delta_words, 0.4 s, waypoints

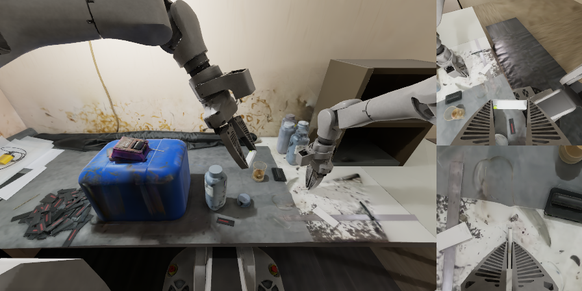R 412 585 565, 4 100 0, -17 0 99, 7. L 79 279 385, 49 85 -18, -41 5 -91, 68. Base. Camera 615, 0 54 84, 100 0 0

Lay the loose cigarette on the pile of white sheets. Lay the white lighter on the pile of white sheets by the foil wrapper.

R left 36 up 72 near 1 cw 5 tipleft 1 open 1 L right 0 tipaway 0 close 3 B500500500
